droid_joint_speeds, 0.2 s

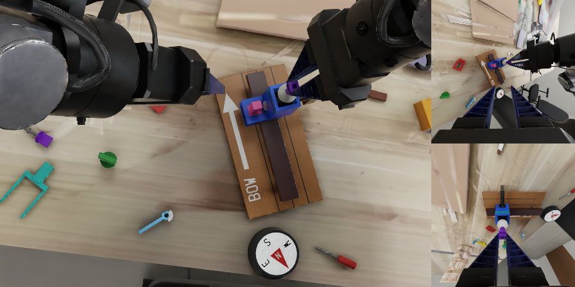R joints -62 -20 39 -88 -64 97 43, 340 47 164, -9 25 -96, -94 -34 0, 16. L joints 5 93 3 -131 114 47 63, 291 179 266, 23 -64 -74, -5 -76 65, 37. Camera 126 220 847, 17 -10 -98, 9 -99 12

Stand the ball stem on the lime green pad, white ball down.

[-0.18, -0.24, 0.41, 0.03, -0.33, -0.38, 0.11, 1.00, 0.00, 0.00, 0.00, 0.00, 0.00, 0.00, 0.00, 0.64]
